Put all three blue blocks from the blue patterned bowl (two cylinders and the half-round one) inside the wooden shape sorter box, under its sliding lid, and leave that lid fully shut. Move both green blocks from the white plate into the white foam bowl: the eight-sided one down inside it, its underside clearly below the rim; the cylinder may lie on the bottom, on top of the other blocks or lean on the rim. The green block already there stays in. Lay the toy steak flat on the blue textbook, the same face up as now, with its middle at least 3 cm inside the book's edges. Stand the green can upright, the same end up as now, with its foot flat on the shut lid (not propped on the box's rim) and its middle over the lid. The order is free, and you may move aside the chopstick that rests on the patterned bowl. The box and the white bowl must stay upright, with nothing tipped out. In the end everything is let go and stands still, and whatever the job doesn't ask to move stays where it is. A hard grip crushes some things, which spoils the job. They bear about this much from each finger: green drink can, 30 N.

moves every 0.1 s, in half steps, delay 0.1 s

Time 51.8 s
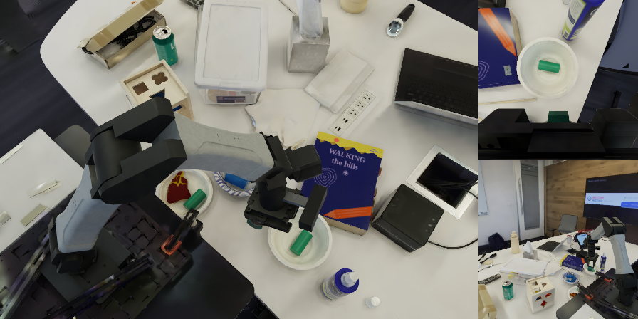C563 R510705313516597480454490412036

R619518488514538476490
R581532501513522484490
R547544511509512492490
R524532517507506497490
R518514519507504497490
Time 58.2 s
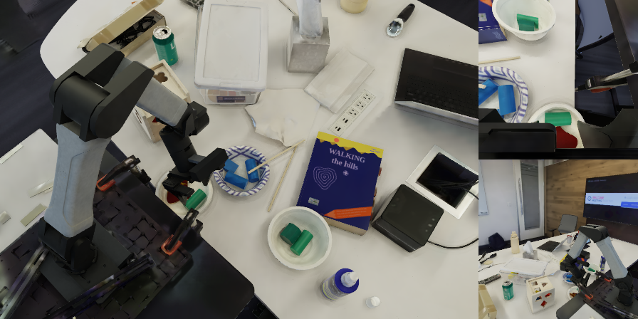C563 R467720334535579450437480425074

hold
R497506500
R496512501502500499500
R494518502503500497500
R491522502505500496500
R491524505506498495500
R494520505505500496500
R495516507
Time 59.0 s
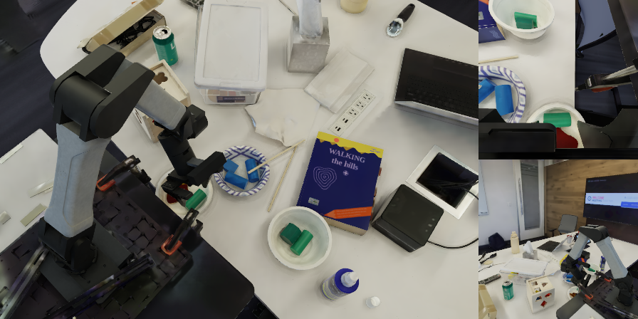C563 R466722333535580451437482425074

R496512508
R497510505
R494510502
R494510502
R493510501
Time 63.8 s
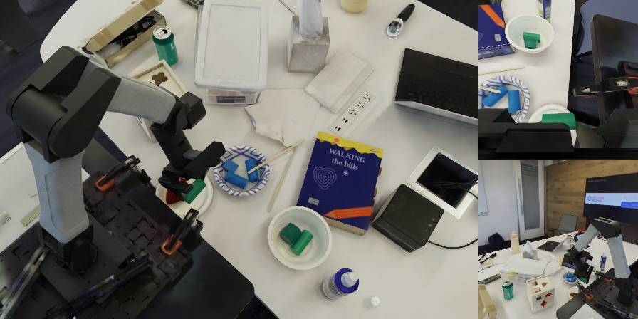C563 R469704330537581454440483422060

R648404438493486501490
R659422435493486498490
R663448431490486498490
R669472429490488498490
R672508432490490498490
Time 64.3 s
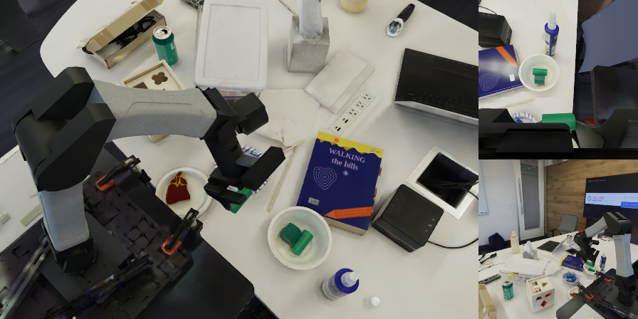C563 R498688317537581455439485422060

R670528434493492498490
R664552441495494497490
R662568448497496493490
R630588466499498493490
R602598479502498493490
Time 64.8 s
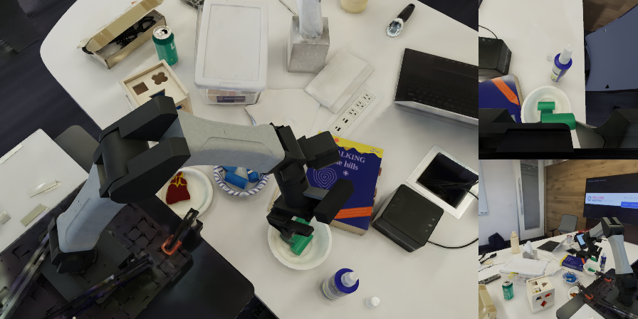C563 R529697304537579452438483424060

R555594491502498499490
R528584500500498503490
R520548502
R521522504
R527502504502498493490
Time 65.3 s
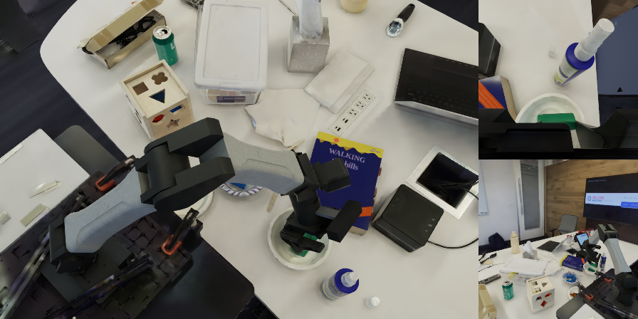C563 R534714301534580451438480424060

R527498504502498493490
R524498504502498493490
R521498504
R517500502
R511502501
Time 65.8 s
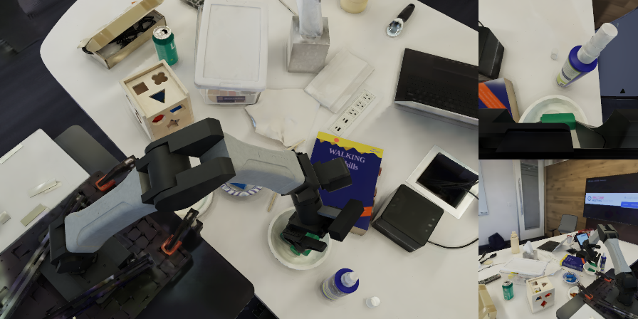C563 R536714302537579452438482424060

R503506497
R497508497
R495508497
R497502497
hold
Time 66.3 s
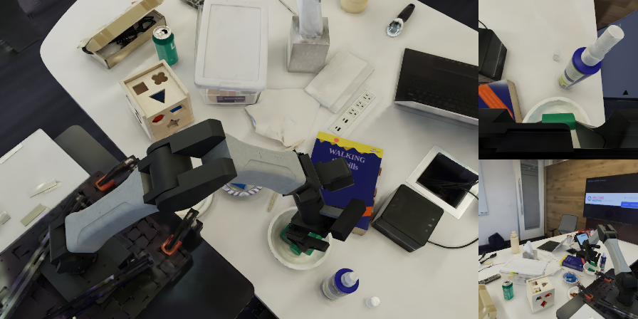C563 R537714302538579452438483423060

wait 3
R502514499
R503530497502500499490
R501544494
R495554494500500503490
R492542494
R492528496
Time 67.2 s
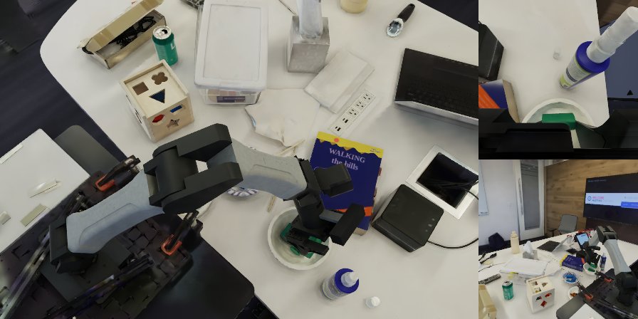C563 R538719301537580452438483423060

R497510500
hold
R500502500500500497515
R500502500500500497515
R498502501499500498512
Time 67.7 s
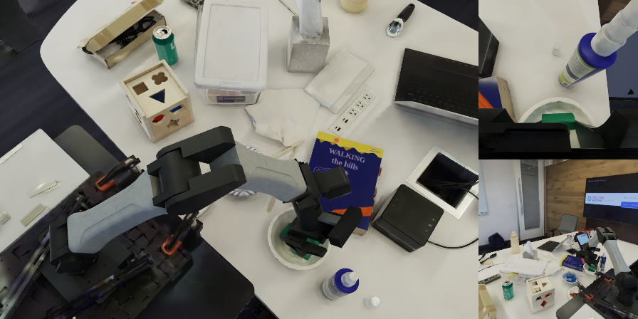C563 R538722301537580452438482423068

R494504499
R490504498
R490504498
R490504498
R487480497498500504500
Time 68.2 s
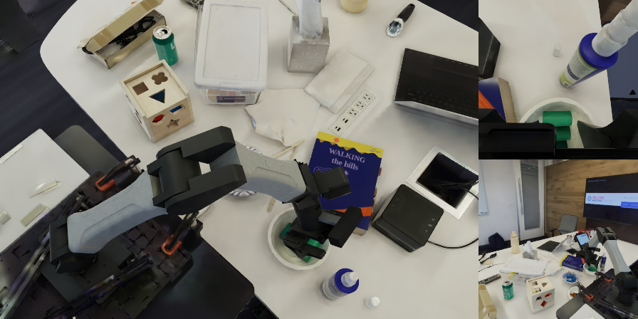C563 R538722301537580452438483423074

R485456497498500507500
R479416496499496508500
R473380499500492513500
R468342511508476509500
R463324525515462506500
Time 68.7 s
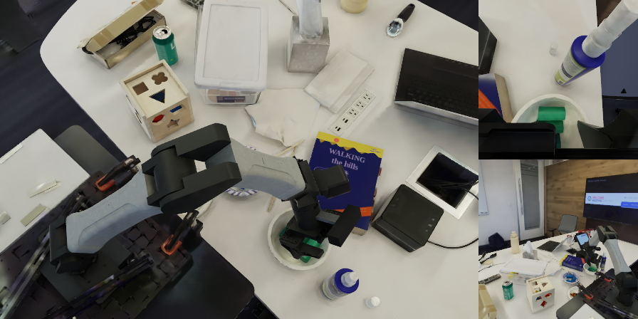C563 R534716300534581452441479422074

R433346541519452508500
R410380555519446510500
R385428565517440517460
R375460578516434520460
R378478584516430523460
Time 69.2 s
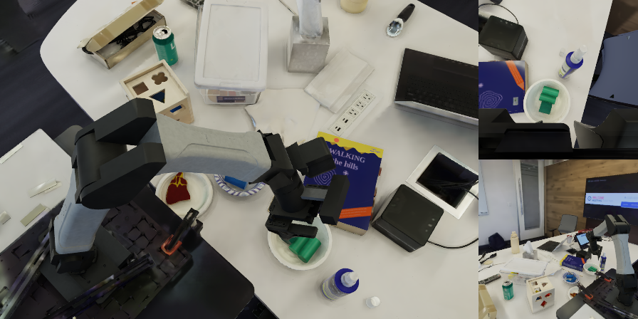C563 R520692306541586470465485408049

R386482582516430520461
R397486579517432517483
R398492575517432517500
R400500574514432517500
R400506574512430518500
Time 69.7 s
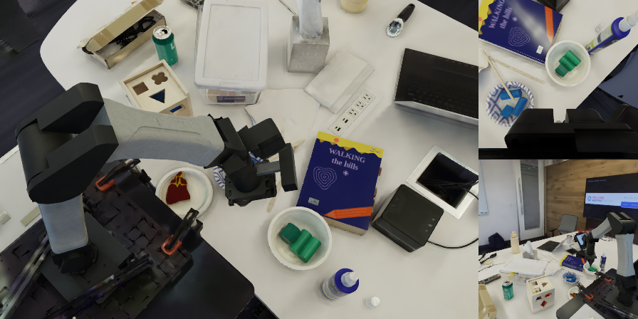C563 R496694319532594491508488401000

R401512575510432518500
R404514575508434519500
R404520575507436518500
R403524574504438517500
R399536572501442517500
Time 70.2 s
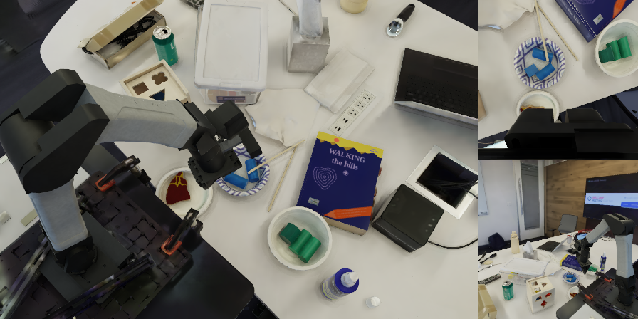C563 R476700332518598504550494414000

R397548573500444518500
R396564572497448518500
R395570570495452517500
R414570565497462513500
R432568563499468508500
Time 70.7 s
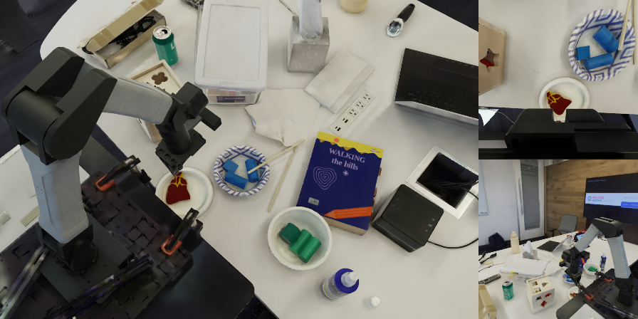C563 R455711345505600503579498438000

R464564542499482506500
R489558527501494504500
R506532526
R511512530509500498500
R514498533510500497500
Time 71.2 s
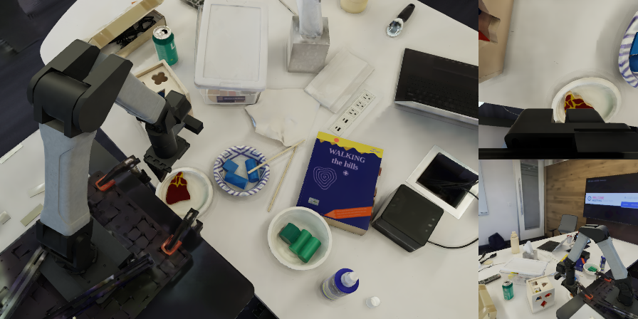C563 R446724347499600496585499448000

R512494531509500498500
R510494528509500498500
R509494526507500499500
R508494522507500499500
R504496515
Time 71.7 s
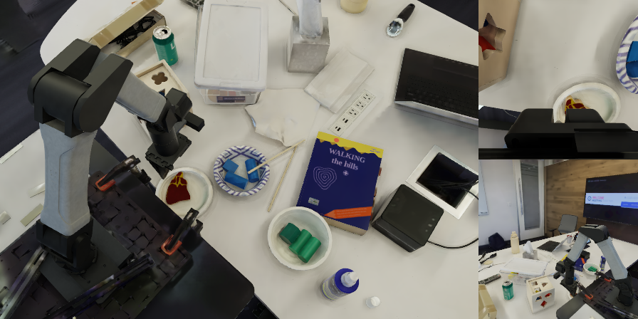C563 R447724349500600500585499448000

R501498504
hold
hold
R522500508515488496500
R542500517530476489500
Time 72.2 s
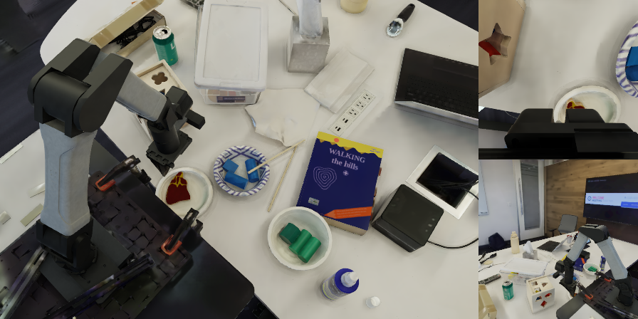C563 R447724351500600502586501448000

R555496523543466486500
R553490524549460484500
R544482526551460484540
R537480527550460485540
R523480515548458489540
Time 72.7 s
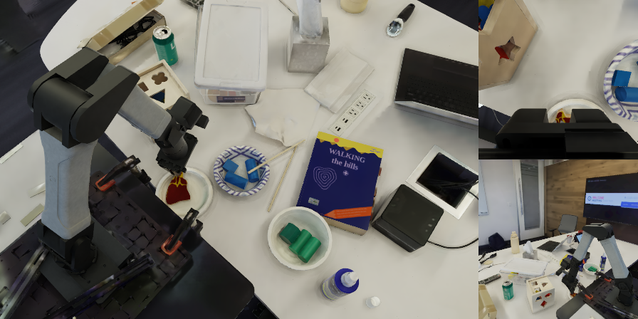C563 R455725352503597524593506464018

R513482507545456492532
R500488484536464497515
R491492466526472500507
R490492475516482500500
R492490491510488500500
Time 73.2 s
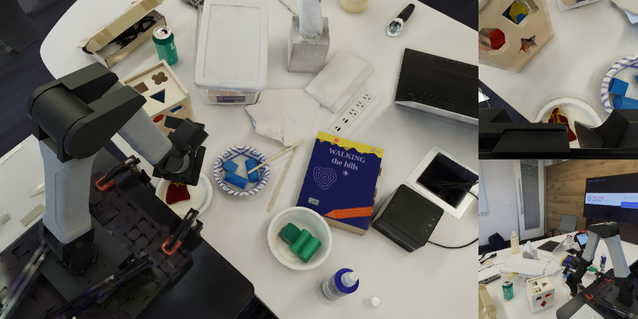C563 R456724348496590543598512483062

R497488505507492497500
R499488506507494497500
R497490503505496496500
R497490500
R496492498
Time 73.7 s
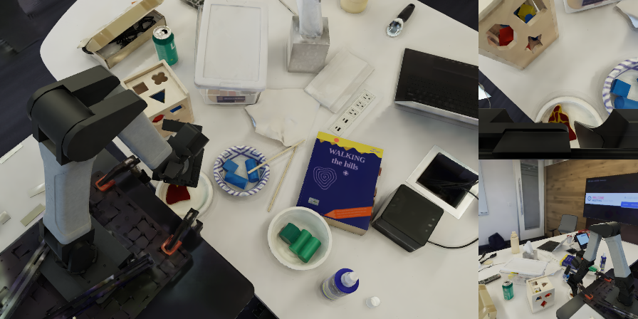C563 R456724348495589546599512488062

R495498497
R495500497
R497502497
hold
hold
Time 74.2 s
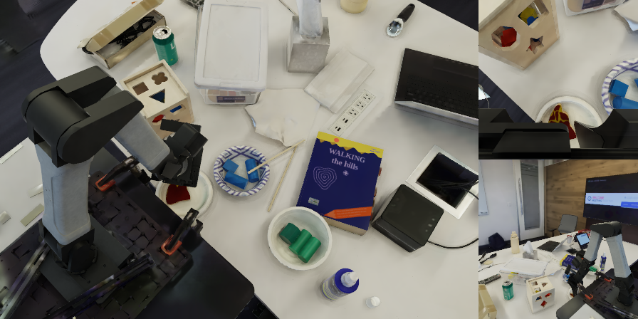C563 R456723348495588547599511488062

hold
R499510498
R499520498500504500500
R499520498
R496528495
R494534492495504504500
R492536491494506505500
R492536491494506505500
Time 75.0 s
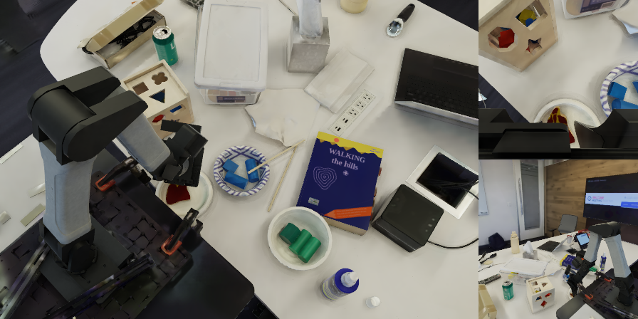C563 R457725349497587549599510489062

R494534492495506504500
R495534494495508504500
R495530494495508504500
R495524494495506504500
R495518494495506504500
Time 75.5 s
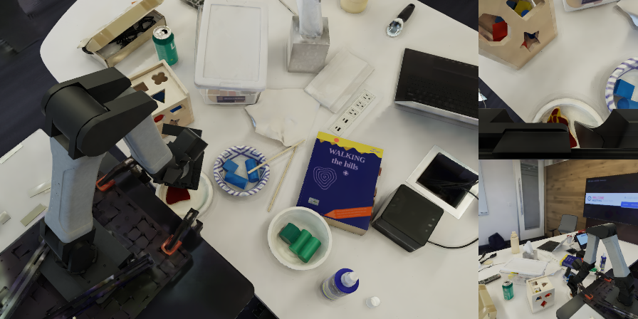C563 R456728348497587548599510488062

R495516494495506504500
R494518492495506504500
R495518491495506504500
R495514491495504504500
R498508494
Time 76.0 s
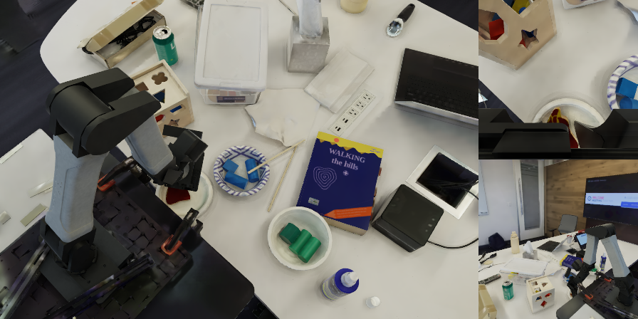C563 R456729348496588548598512486062

hold
hold
hold
hold
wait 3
R503500500499500498472
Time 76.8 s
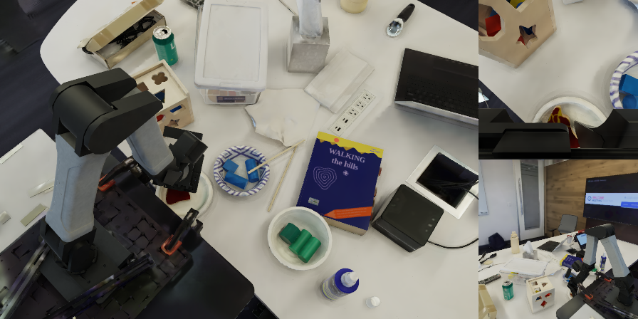C563 R456730348496588547598512485062

R503500500499500498472
R501500502500500500484
R500500503500500500486
R500498503500500500486
R500498503500500500486
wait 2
R496480495495500504490
R490460490492500509490
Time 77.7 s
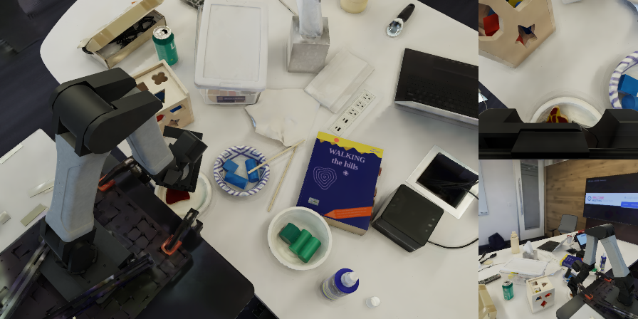C563 R456730348497588547598511485048

R491424489487500513490
R492392491486498511490
R549392496492508506490
R596408491496518501490
R630440476493532501490
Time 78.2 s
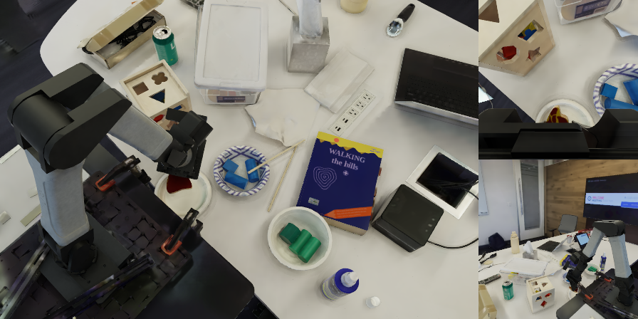C563 R461716351496589545598513483048

R642456462493540501490
R635472457491542502490
R626488455489544506490
R619496452486550509490
R619498452488552510490
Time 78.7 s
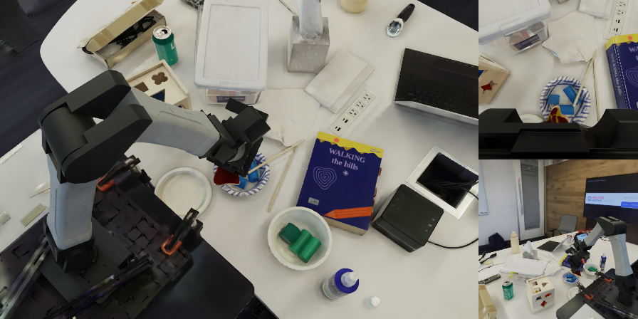C563 R495706349515588545590507457048

R620498454488554510490
R620500451488554510490
R615506448487552513490
R609510447487550516490
R606518447487546516490
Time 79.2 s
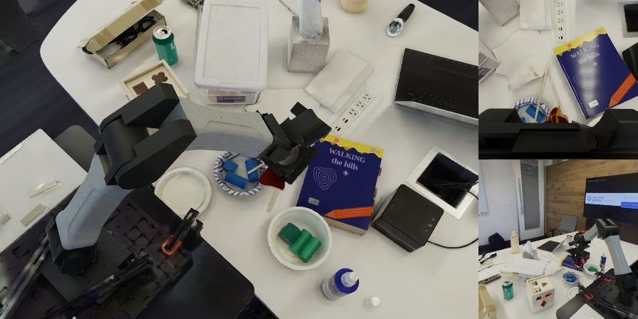C563 R525704344529589536571505430048

R605522448488542517490
R601528456492532512490
R597532465494524508490
R561548474497516505490
R532562482497508505490
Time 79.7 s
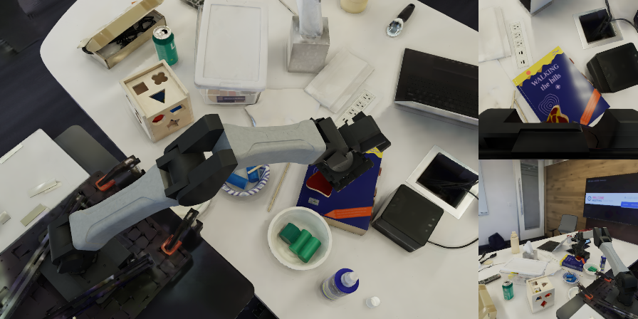C563 R555706341540587528555502416048

R493556482496504511490
R487540484496502511490
R486518486496502508490
R491504486499502506490
R494504487
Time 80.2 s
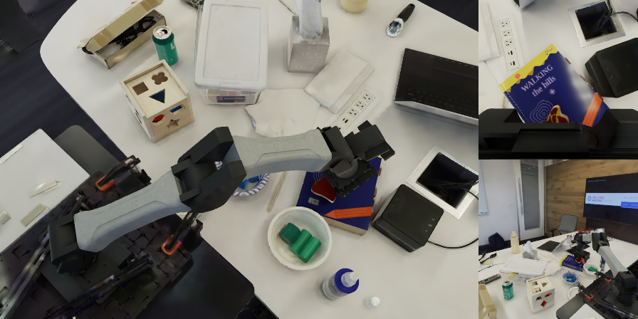C563 R557713340539588526553502415048

R493504488
R493502488
R494502489
R495502491
R496502495
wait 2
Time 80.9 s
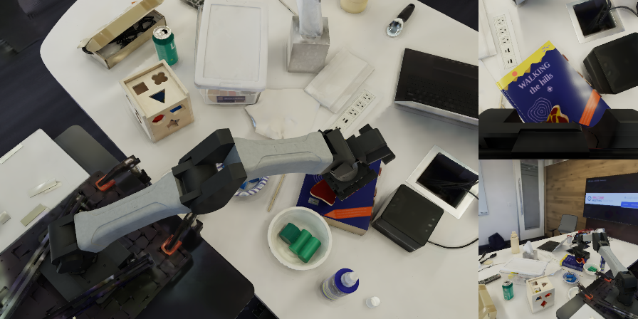C563 R556713338537589525552502415048

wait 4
R503508503
R505516503
R507524505500500497490
R507534505
R503540503
R503544503499500498490
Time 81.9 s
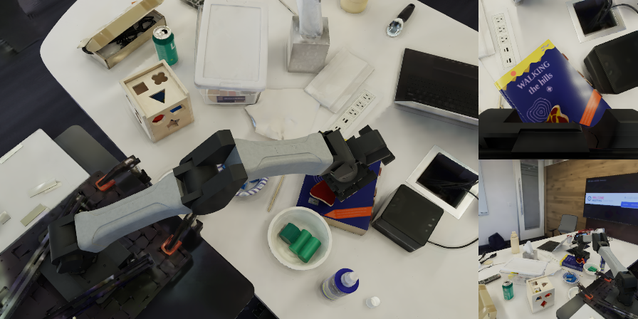C563 R556715338537590525552502414048

R504536505
R504530505
R507522505
R507518505
R507518505502500496521
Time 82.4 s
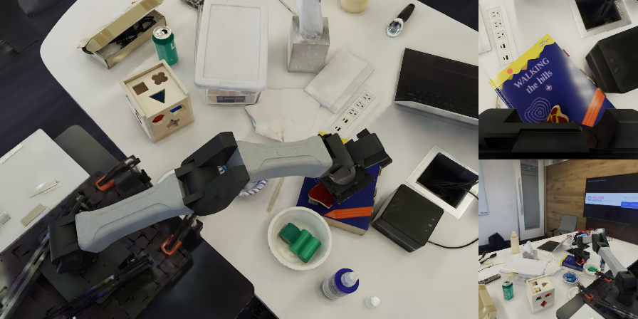C563 R556718338536590525552503414048

R507518505502500496521
R503518503500500497518
R498518501
R494514499
R497508497
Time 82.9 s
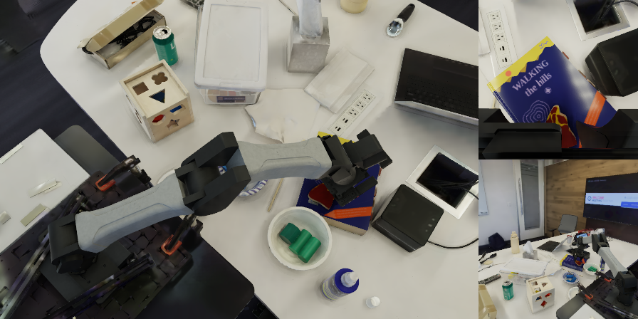C563 R557719338538589525552502414069

hold
R496476498498500501500
R489456496498500504500
R492420496498500501500
R496382495499500498500
R470356511501498492500
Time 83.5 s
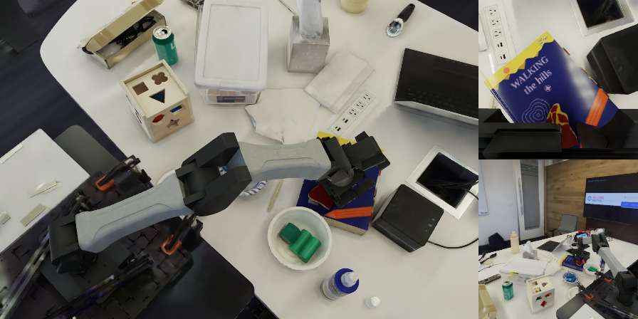C563 R555721338536590525552503414069

R451332525503498485500
R413348539502494483500
R407378560502490480500
R397424566501488486460
R387460561499488493460
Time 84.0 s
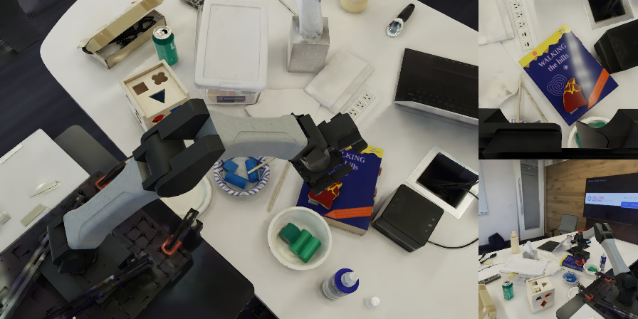C563 R536705341532592523555502416062

R386482554499490493471
R391486550501492492493
R423490547504494489509
R454494548507494487500
R489502534507498487500
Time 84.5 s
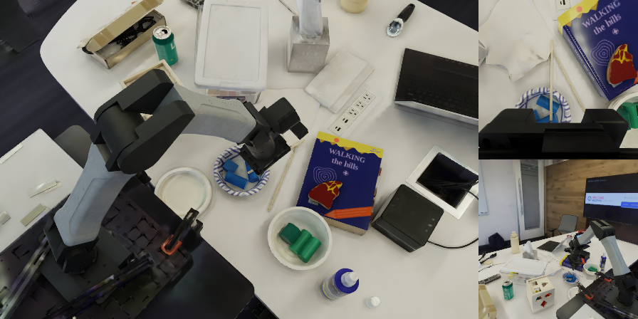C563 R506713349523595520563502422026

R505510516505500491500
R519500508504502492500
R518496506502502493500
R511496501
R510494500
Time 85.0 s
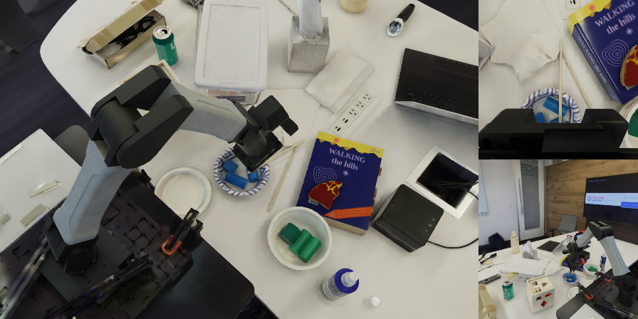C563 R504716352525594522564501423026

R510492500
R508492501
R508492501
R508492501
R507492502
R507492502
R507492502
R507492502
R507492502
R505492503
R504494502
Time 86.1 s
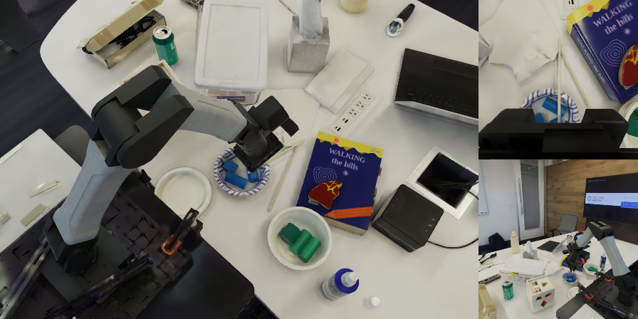C563 R505716352526594522564500423026

R503494503
R501496502
R501496502
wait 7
R504510502
R508522504503500497500
R507536502502502499500
R502552499
R496552495
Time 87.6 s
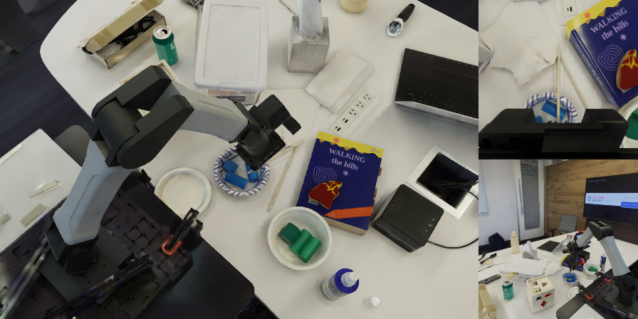C563 R507716353528593523563500423026

R492546494
R492534494
R493528495
R491526492
R489520493497500505500
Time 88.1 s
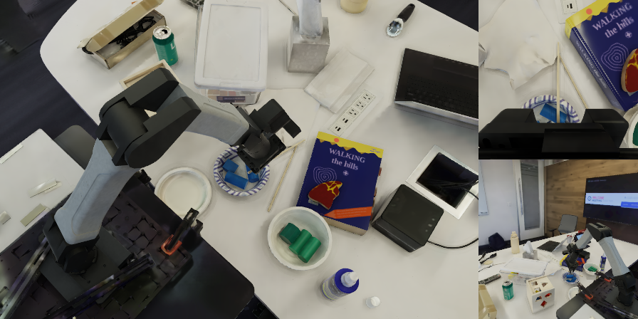C563 R507720353528593523563500422026

R492510494
R493506495
R495502497
R495502497
R495502497
R495502497
R495502497
R495500497
R496502498
R495502497
R496500498
R496500498
R496500498
R496502498
R496500498
R496500498
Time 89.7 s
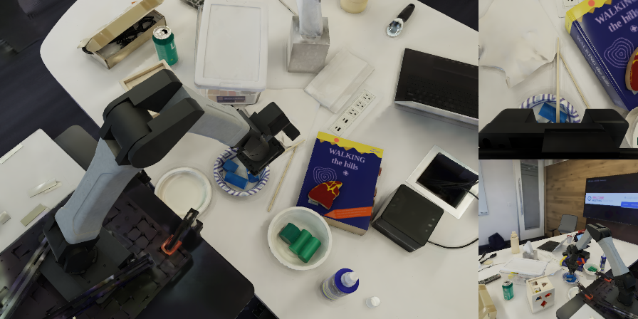C563 R507722353527594523563500422026

hold
hold
hold
hold
hold
R501500502500500500474
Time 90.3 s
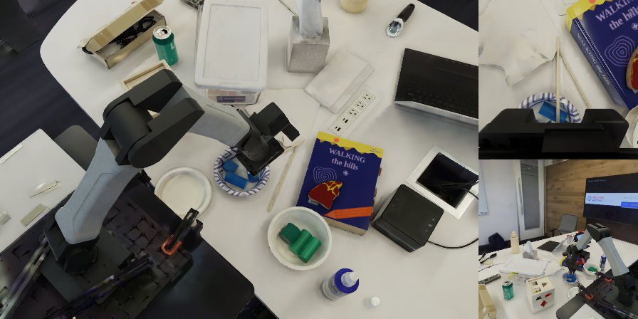C563 R506722352527594522563500422026

R501500502500500500474
R501500502500500500487
hold
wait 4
R495478497
R489458493497500503496
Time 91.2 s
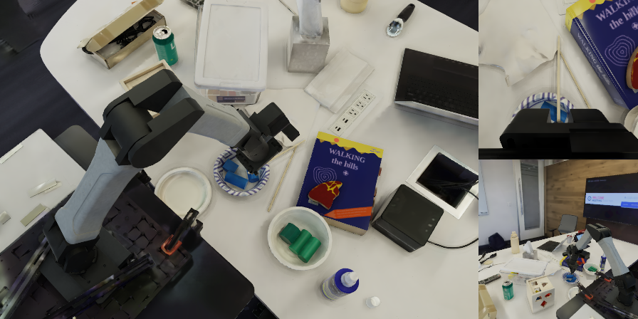C563 R506722352526594522563500422003

R486426496500506500496
R487392503503510495496
R472390533513518481496
R456406557520522471496
R426448568523524471496
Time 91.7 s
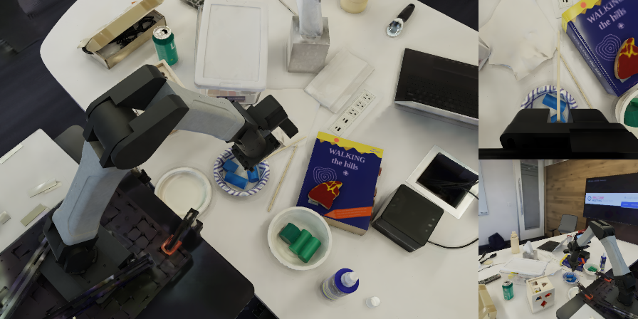C563 R502712351527594520559501419003

R415478577523524471496
R423490573524526470496
R436486573528530467496
R444482577532530463496
R443484582535530464496
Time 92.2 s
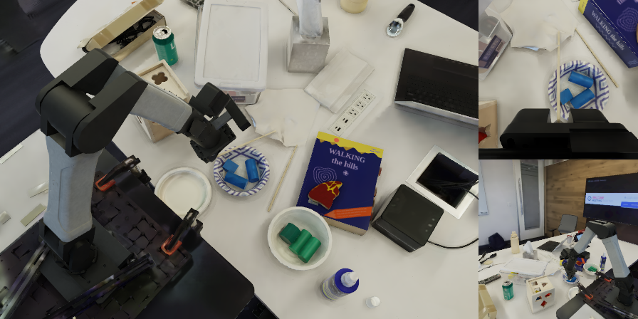C563 R477716358535592519551498414003

R439494583533526468496
R436502583533522471496
R443520575529516476496
R447546559522510482496
R466562522511506491496
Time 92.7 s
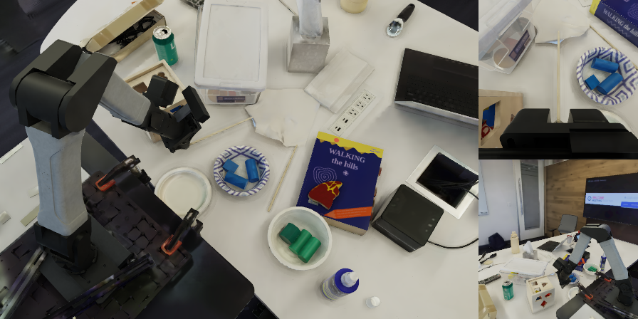C563 R459721370548584525546500411003

R482564500502502496496
R502534499505502496496
R507508512509502492496
R511490520512502493496
R512490521512502493496
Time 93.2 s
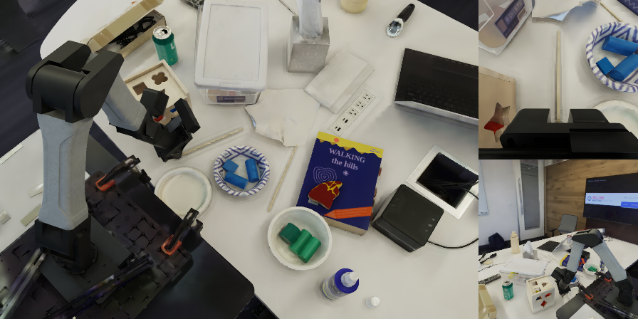C563 R454732368547586521546496411003

R512492521512502493496
R511492520512502493496
R511492520512502493496
R511492520512502493496
R510490518511502494518
R509488514511502494518
R505470503505502496517
R495452507504500502500
R492418499501498504500
R488386492498498504500
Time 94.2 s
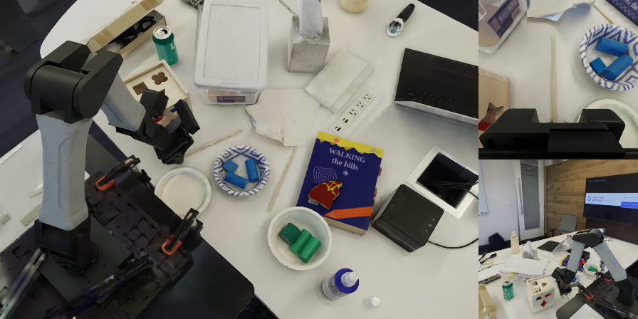C563 R455730365549585517545492411021

R484354480499500506500
R477344462495500507500
R461350468493500511500
R446362482491500515500
R431392538491496520500
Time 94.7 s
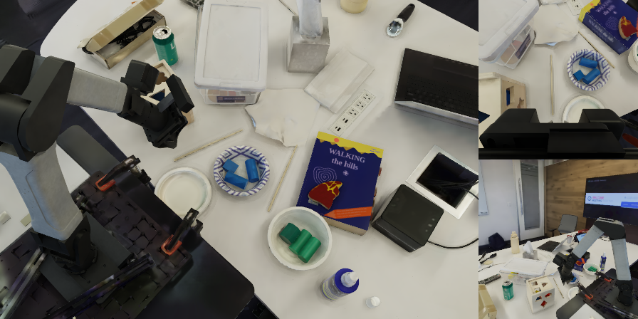C563 R454703363549586517544492411021

R418410593495490525500
R415432623494488528478
R414460622487486531478
R418486615483488530491
R423494617483488527500
